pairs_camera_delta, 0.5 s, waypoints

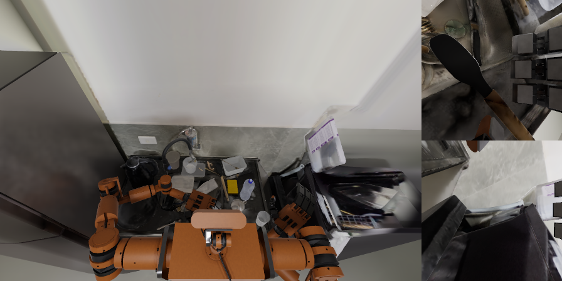R 440 354 1042, 0 -17 99, -100 1 0, 114, tips -129 -30 147, -227 -162 111, -204 -195 108, -175 -220 96. L -43 492 1063, -8 68 73, 91 -24 33, 44, tips -132 61 128, -139 111 127, -114 137 126, -88 160 114. Camera 1258, 3 -68 -74

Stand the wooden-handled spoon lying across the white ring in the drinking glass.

R: position x=+0 y=+0 z=+0 rotation rx=+0.0 ry=-0.1 rz=+0.1 thumb thumb_x=+0 thumb_y=+0 thumb_z=+0 index index_x=+1 index_y=+0 index_z=+0 middle middle_x=+0 middle_y=+0 middle_z=+0 ring ring_x=+0 ring_y=+0 ring_z=+0 | L: position x=-1 y=-5 z=+4 rotation rx=+0.3 ry=+0.5 rz=+0.2 grip=-1 thumb thumb_x=+0 thumb_y=+1 thumb_z=-1 index index_x=+0 index_y=+0 index_z=+0 middle middle_x=+1 middle_y=-1 middle_z=+0 ring ring_x=+0 ring_y=+0 ring_z=+0
